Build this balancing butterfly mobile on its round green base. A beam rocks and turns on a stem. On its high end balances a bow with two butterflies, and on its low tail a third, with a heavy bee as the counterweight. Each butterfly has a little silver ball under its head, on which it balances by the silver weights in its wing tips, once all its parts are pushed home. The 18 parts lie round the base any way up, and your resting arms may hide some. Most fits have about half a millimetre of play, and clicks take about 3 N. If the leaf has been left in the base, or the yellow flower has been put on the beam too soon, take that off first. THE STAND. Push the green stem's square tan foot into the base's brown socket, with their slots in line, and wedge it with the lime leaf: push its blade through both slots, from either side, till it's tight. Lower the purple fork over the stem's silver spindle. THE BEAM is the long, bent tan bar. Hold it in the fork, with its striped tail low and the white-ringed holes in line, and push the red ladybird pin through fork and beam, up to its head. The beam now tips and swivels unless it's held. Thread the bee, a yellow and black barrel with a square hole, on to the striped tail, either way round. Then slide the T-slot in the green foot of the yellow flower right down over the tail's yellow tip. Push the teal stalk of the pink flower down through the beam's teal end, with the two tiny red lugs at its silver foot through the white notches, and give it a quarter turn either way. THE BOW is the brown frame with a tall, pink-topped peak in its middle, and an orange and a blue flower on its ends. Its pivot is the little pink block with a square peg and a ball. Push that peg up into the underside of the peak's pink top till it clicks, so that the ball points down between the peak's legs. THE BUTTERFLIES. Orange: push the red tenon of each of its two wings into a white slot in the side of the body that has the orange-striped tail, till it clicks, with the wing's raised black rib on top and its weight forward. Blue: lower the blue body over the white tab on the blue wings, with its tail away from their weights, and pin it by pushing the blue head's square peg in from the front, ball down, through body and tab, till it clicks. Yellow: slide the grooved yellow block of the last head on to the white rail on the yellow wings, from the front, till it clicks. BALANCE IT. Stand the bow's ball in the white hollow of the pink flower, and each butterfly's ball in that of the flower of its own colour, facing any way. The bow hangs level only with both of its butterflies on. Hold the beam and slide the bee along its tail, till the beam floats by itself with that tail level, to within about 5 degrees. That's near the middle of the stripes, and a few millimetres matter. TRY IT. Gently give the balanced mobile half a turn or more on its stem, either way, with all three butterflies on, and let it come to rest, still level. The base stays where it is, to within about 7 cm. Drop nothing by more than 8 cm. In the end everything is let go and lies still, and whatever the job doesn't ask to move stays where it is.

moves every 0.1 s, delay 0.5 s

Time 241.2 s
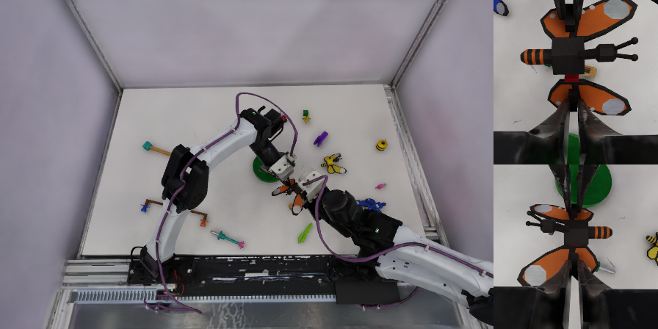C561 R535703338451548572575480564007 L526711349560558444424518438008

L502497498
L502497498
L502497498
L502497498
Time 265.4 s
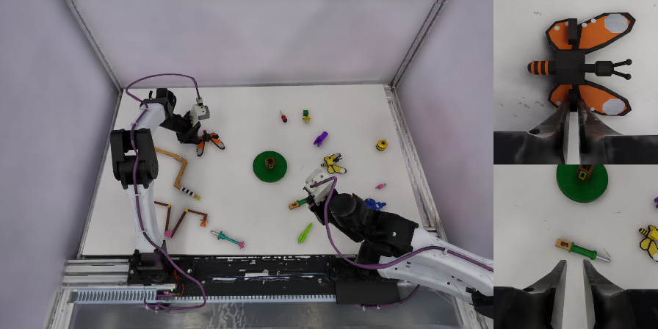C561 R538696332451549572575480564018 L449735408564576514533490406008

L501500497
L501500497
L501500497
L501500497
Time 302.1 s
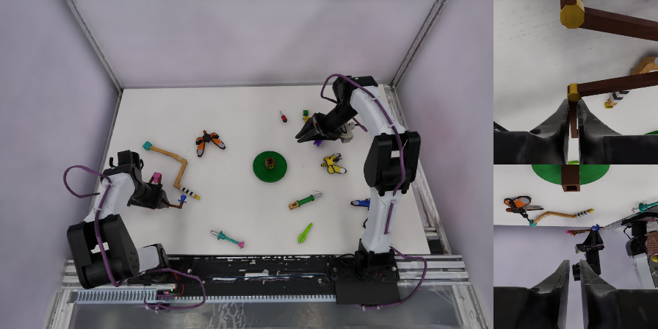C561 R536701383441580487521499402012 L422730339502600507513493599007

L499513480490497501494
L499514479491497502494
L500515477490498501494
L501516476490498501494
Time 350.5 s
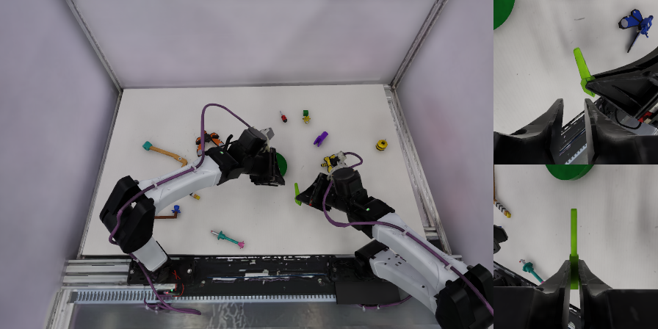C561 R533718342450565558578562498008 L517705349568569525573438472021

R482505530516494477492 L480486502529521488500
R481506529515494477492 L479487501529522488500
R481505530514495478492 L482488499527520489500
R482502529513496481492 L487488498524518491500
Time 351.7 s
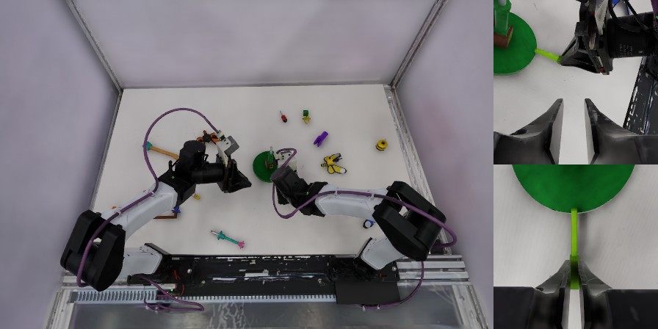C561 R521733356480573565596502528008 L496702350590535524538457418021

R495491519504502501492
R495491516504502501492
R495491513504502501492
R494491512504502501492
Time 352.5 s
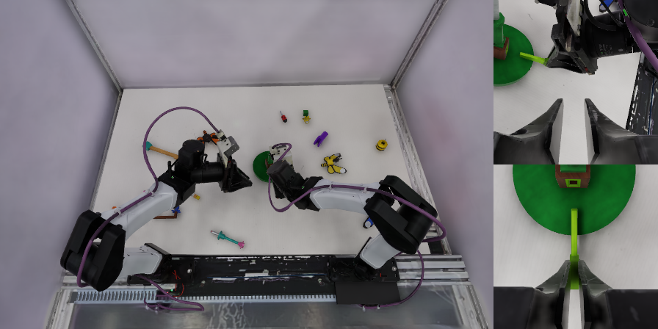C561 R520733360480572566596500528008 L497701349592533522535460415021

R501498504
R502500501
R502501500
R502502499
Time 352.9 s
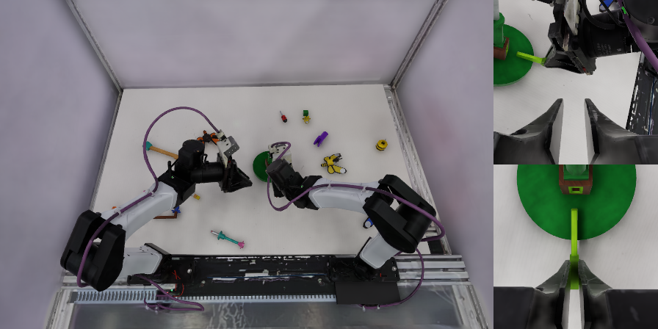C561 R518731362480571567596501528008 L497701349592533522535460415021

R502502499
R502502499
R501502498
R501502498
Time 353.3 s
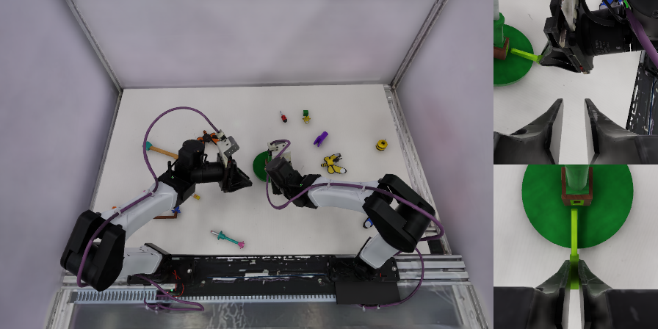C561 R518730363480569569596501527008 L497701349592533522535460415021

R501502498
R501502498
R501502498
R501502498
R501502498
R501502498
R501502498
R501502498
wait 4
R498500502
R498500505
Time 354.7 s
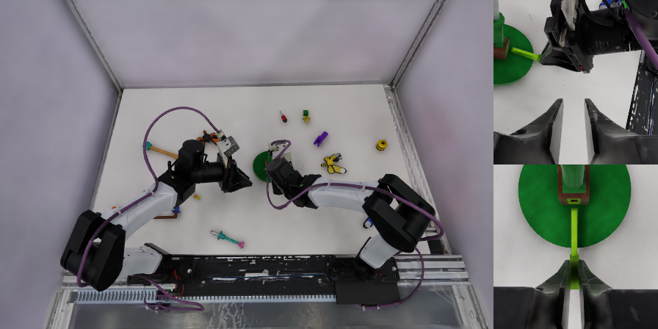C561 R518731363481570569596500526008 L497701349592533522535460415021

R498500505
R498500505
R497500504
R496499503
R496498503
R496498503
R496498503
R496497503
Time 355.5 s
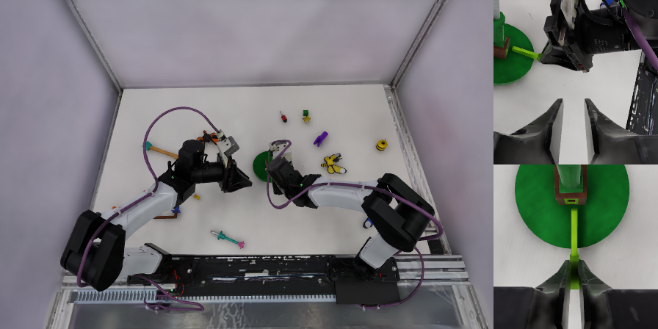C561 R519731363481570569597500526008 L497701350592533522535460415021

R496496503
R496495503
R497496503
R499498501
hold
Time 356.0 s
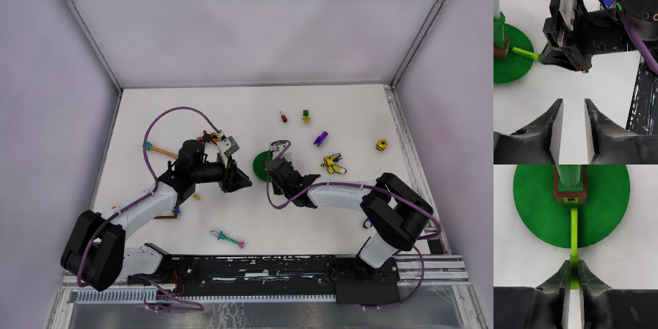C561 R519732363482570569597500526008 L497701350592533522535460415021

hold
hold
R500500501
R500500502
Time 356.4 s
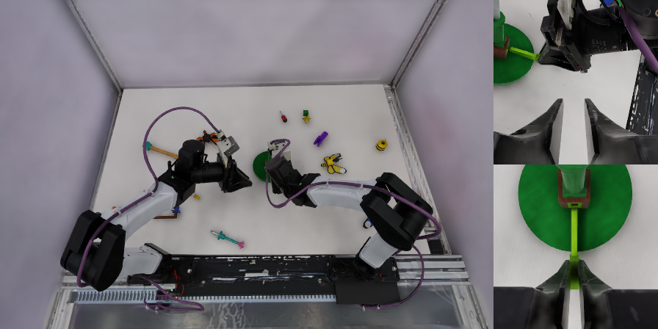C561 R518731364481570569596501526008 L497701350592533522535460415021

R499500503
R499500504
R498500505
R498500506
R498500507
R498500508
R498500506
R498500503
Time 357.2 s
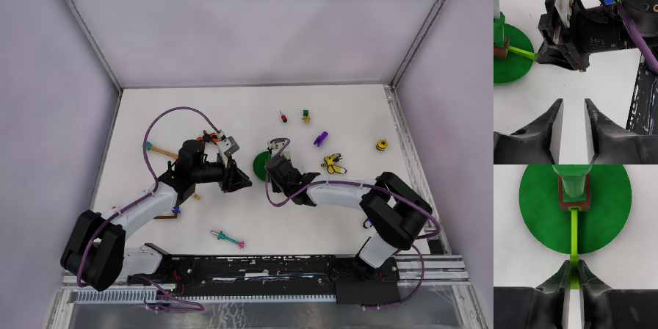C561 R518731365481570569596501526008 L497701350592533522535460415021

hold
hold
hold
R498499504
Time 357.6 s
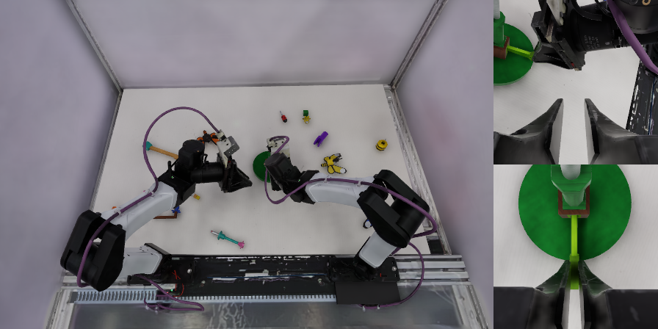C561 R517731367481570569597501526008 L497701350592533522535460415021

R498499507
R498499508
R498498508
R498498508501500501492
R498497508
R498497509
R497497510
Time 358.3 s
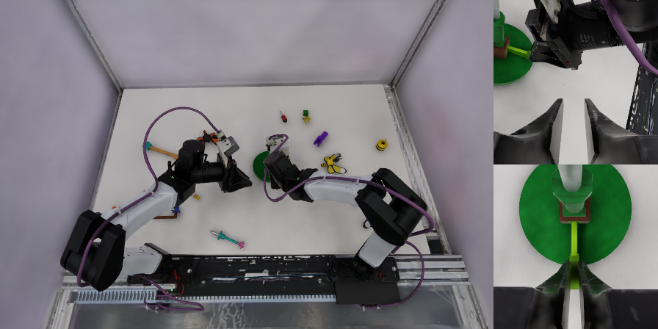C561 R517731369481570569597501526008 L497701350592533522535460415021

R497496510
R497496511
R497495511
R497495510
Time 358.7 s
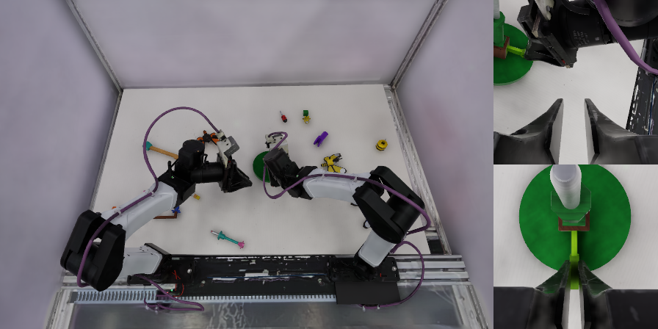C561 R516731371481570569596501526008 L497701350592533522535460415021

R497495510502501501492
R498494511
R498494511
R498494509
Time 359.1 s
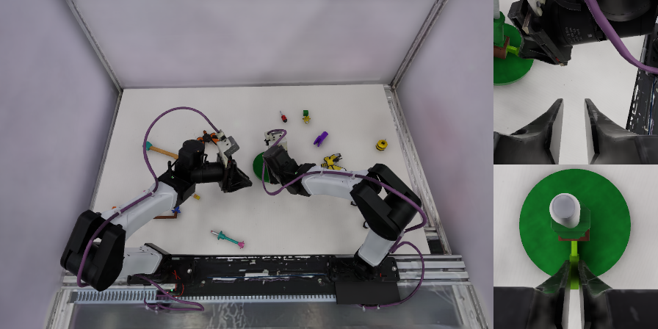C561 R515731373480570569596501526008 L497701350592533522535460415021

R499494507
R499494507503501501492
R499494507503501501492
R499494507503501501492
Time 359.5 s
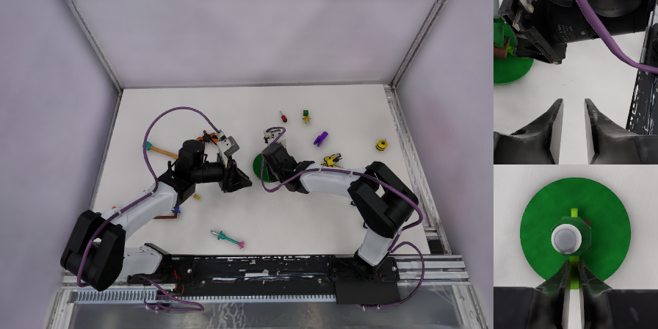C561 R515731375481570569596501526008 L497701350592533522535460415021

R499494507503501502492
R499494506502501502492
R499495506502501502492
R499497504501501501492
R500499501501500500492
R500499501501500500514
R500499501501500500512
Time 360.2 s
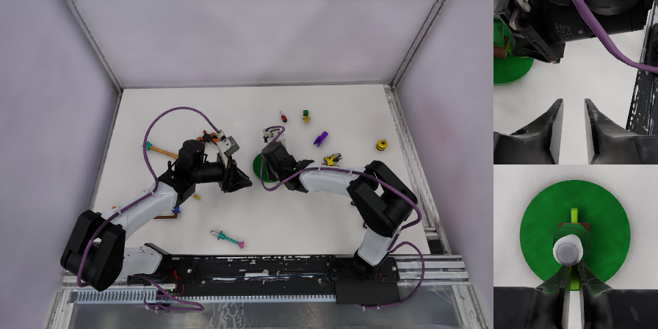C561 R515731375480570568596501527008 L497701350592533522535460415021

R500499501501501500511
R501503497
R502505494
R502505494
R505496483498500498500
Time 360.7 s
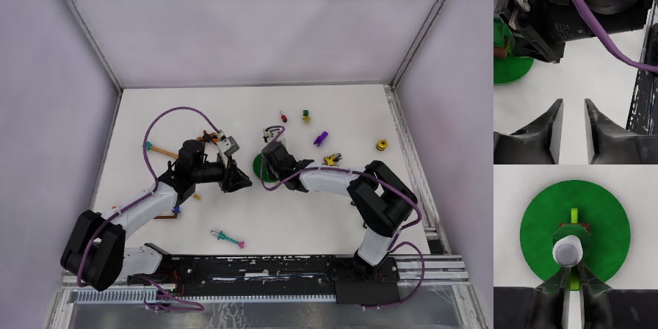C561 R514729377480569570596502527020 L497701350592533522535460415021

R508487473497500498500
R524483478494507498522
R536480484491512499522
R539487489490514499516
R544494498487517499500
R545496504486519499500
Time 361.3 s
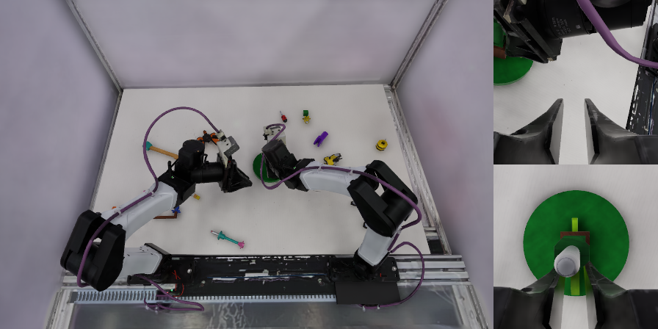C561 R515729377480569570597501526020 L497701350592533522535460415021

R537495502488516500500
R537497504487517501500
R538504503485517500500
R534508501485515500500
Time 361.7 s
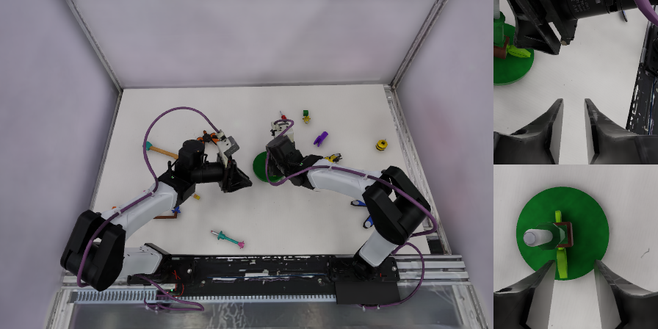C561 R522723376487571569599503516041 L497701350592533522535460415021

R536511505484516501500
R535514503483516501500
R529514501484514502500
R531513505484515502500
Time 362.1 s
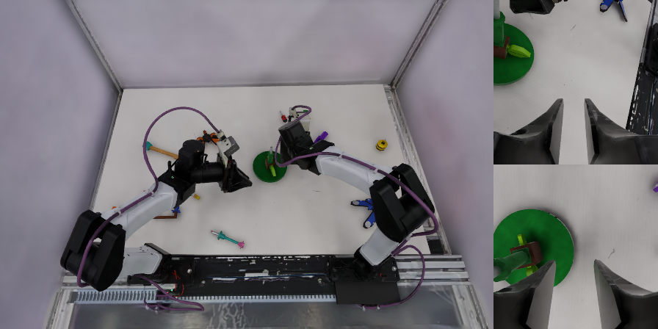C561 R534718385500575566600505495041 L497701350592533522535460415021

R531514505484516503500
R526514504484514503500
R528516506484516503500
R528517505483517504500
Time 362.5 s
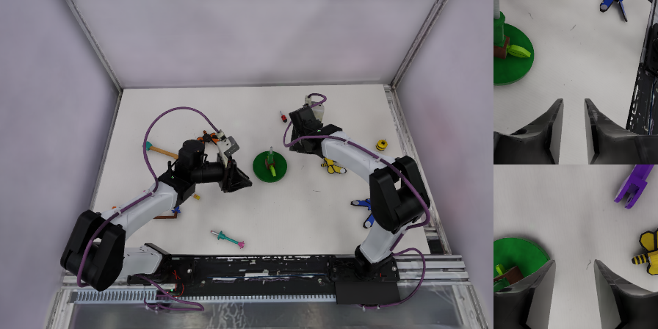C561 R544718392510580560597505477041 L497701350592533522535460415021

R524516503484515504500
R523517502485515504500
R519517497485514504500
R514516497485512504500
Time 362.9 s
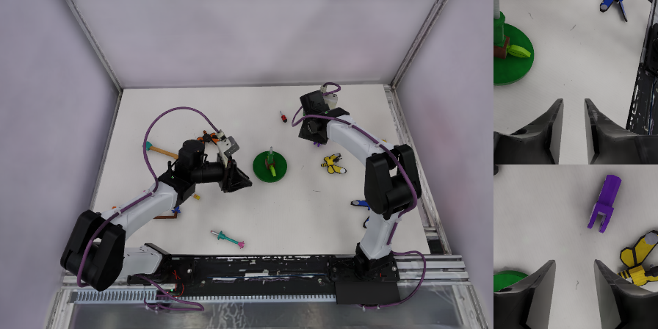C561 R552718400516583553593505463041 L497701350592533522535460415021

R512515495486511504500
R509514489487508503500
R506515485488506503500
R503515484489504503500
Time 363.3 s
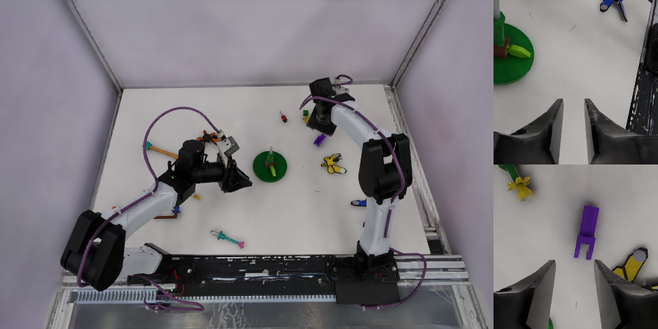C561 R560720408522586545586505449041 L497701350592533522535460415021

R501516486490503503500
R501517487491503503500
R501517487491503503500
R501516488491503502500
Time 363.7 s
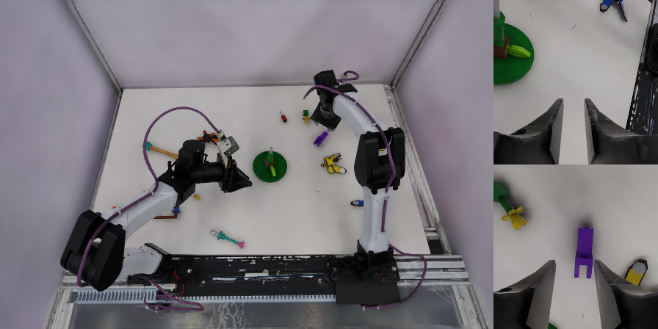C561 R564722413525589539581504441041 L497701350592533522535460415021

R500513488492502502500
R500511486492501502500
R500510484492501502500
R499509484492501502500
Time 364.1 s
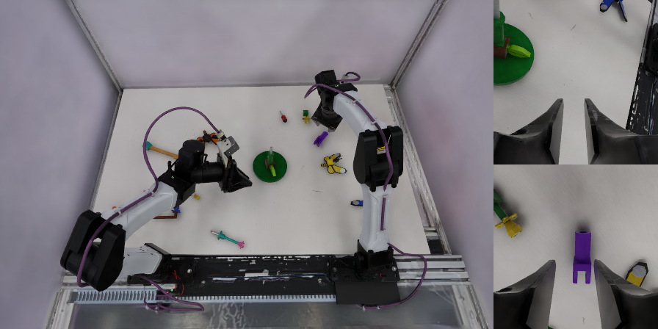C561 R565725414525589537579503439041 L497701350592533522535460415021

R499509483492501502500
R499508483492501502500
R499508485493501502500
R499507487494501502500
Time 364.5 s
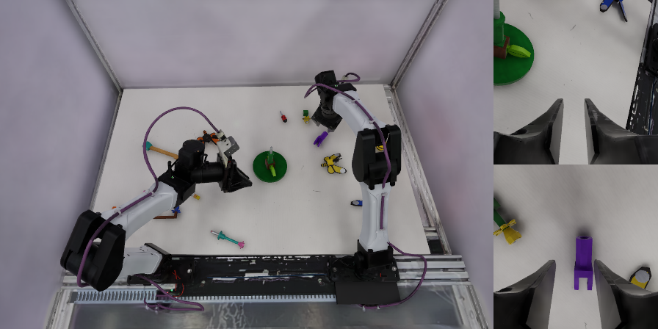C561 R566726415525590537579503438041 L497701350592533522535460415021

R500506491496500501500
R500504494
R500503497
R500503498
R501503498
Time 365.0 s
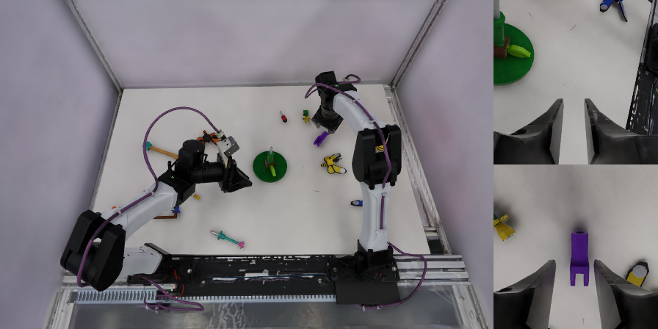C561 R565727412524592532578502437041 L497701350592533522535460415021

R501503498
R500502499
hold
R500498502
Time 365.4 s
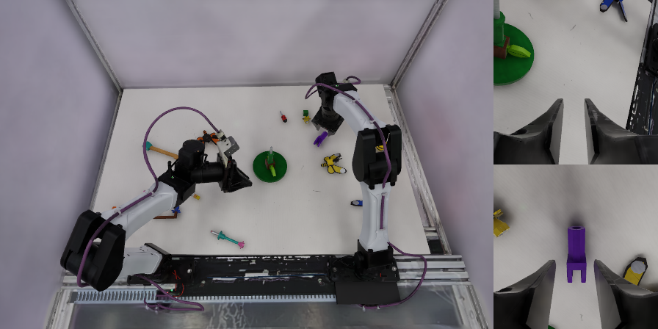C561 R565728411523592531578501437041 L497701350592533522535460415021

R500498502
R500498502
R500498502
R500498502
R500498503
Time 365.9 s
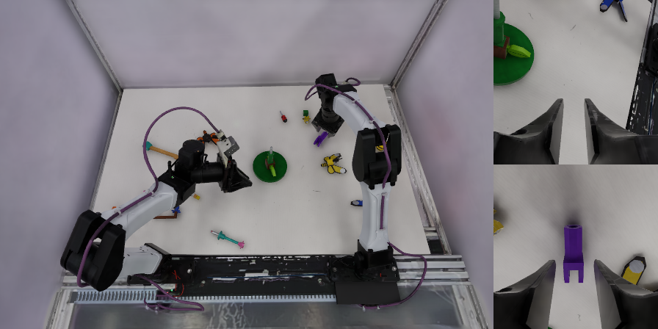C561 R565728410523592530578501437041 L497701350592533522535460415021

R500498502
R500498502
R500498502
R500498501
hold
R502506504
R504512507
R506517508
R507519507
R506519505
R504517503
R503515503
R503515502
R504517501
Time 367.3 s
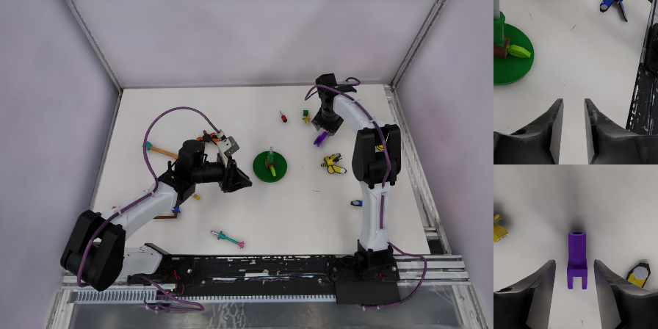C561 R566731413524592531578501437041 L497701350592533522535460415021

R504517500
R503515499
R502512498
R502510497
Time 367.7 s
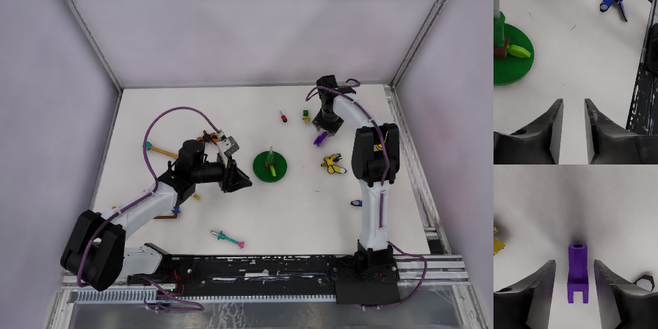C561 R567733414524592532578502437041 L497701350592533522535460415021

R502509497
R502509496497499500500
R501508496497499500500
R501506497
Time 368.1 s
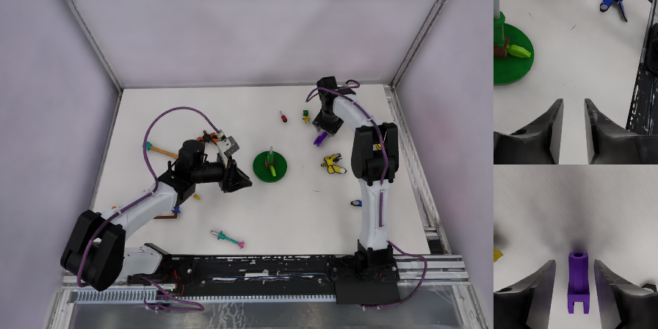C561 R567735415524592532578502437041 L497701350592533522535460415021

R499503498
hold
hold
hold
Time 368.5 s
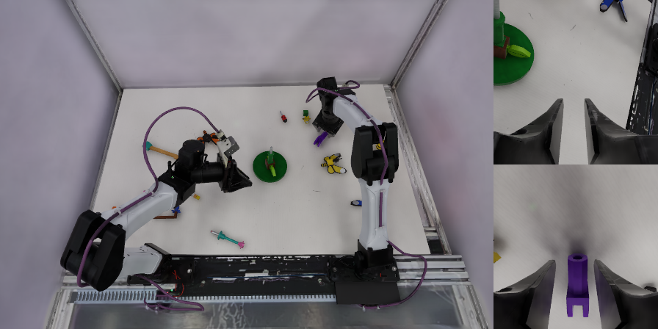C561 R568737415524592531578501438041 L497701350592533522535460415021

R500499499500500500460
R500499499500500500460
R500499499500500500471
R500499499500500500481
R500499499500500500481
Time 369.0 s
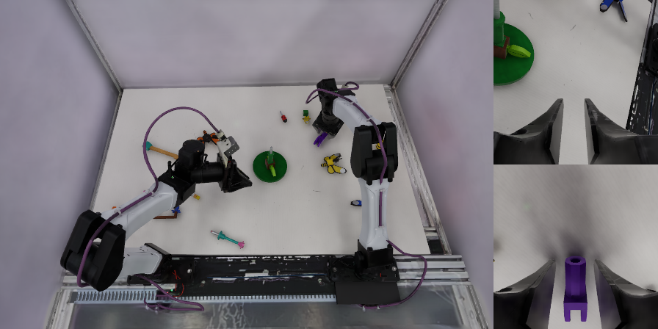C561 R568738415523592531578501438035 L497701350592533522535460415021

R500499499500501500481
hold
hold
hold
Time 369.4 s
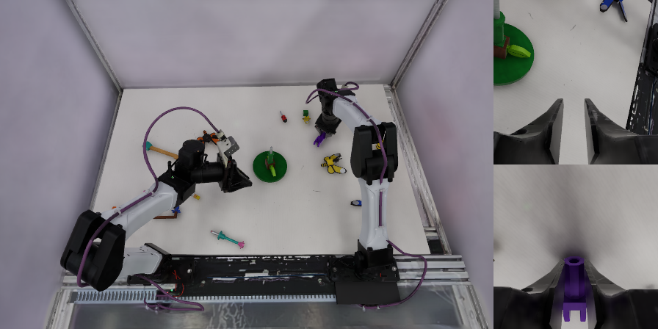C561 R568738414523592531579501438019 L497701350592533522535460415021

hold
R500485499 L509496509505501499517
R500472498 L517492518510502497517
R498462492499504506490 L526488528515503496513
R495453489500507512490 L531485533520503495500
R494450491502508514490 L528484530520502495500
R493445489504510517490 L529481531522501494500
R491442488504511519490 L531481532523501493500
R489448490505510517490 L528483529521501493500
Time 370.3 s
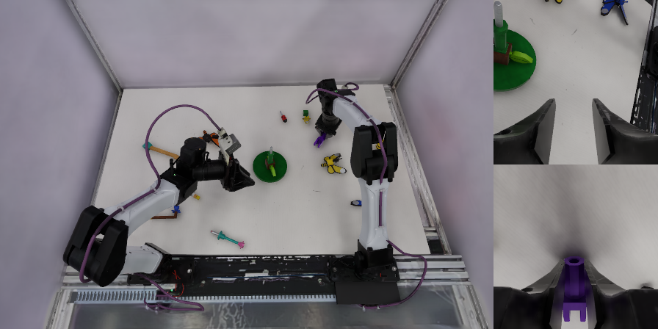C561 R568737411523594525578498437019 L501700354593530522533463413038

R488453484502511519490 L530484529522501493500
R487459480500512520490 L531483529524500492500
R488466481499511517490 L527483525522500493500
R487465479499512519490 L530483524523500492500
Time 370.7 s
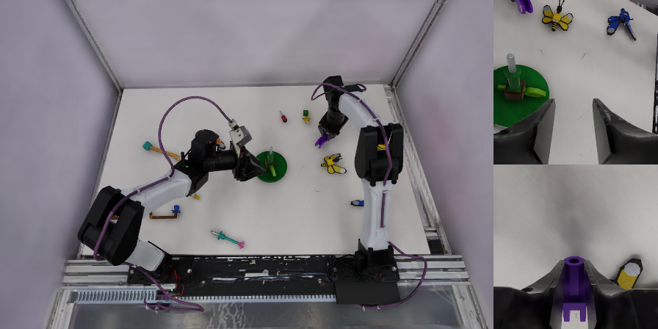C561 R568729407514597522573505431019 L509697362594523523529474408038

R485463478499513520490 L532484524524500491500
R487466482500511517490 L527485520520499492500
R487465482500512519490 L531490518521499491500
R486465482500512520490 L532493516522499490500
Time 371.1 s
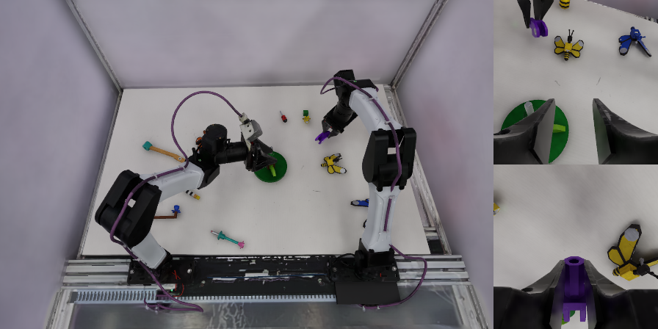C561 R566721402501598519563514424019 L518695370596513524525489404038

R487471484500510517490 L528491514520499491500
R487471486500510516490 L527499509517500492500
R487472489501509515490 L521500504515499493500
R487475489500508515490 L521500503514499493500
